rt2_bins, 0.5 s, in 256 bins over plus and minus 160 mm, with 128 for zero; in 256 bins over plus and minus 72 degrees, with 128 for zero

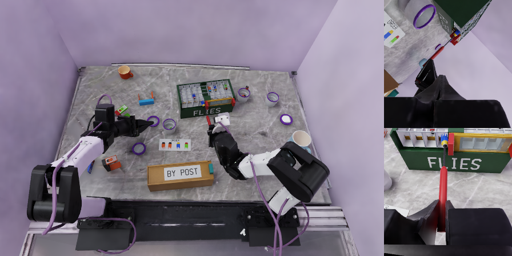R 335 -93 104, 95 21 -24, 21 -98 0, 12. L 332 159 161, 59 -59 -55, 71 6 70, 0. Camera -164 16 965, 51 -3 -86, -1 -100 2

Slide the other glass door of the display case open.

0 125 128 128 128 128 128 255 128 128 128 128 128 128 255
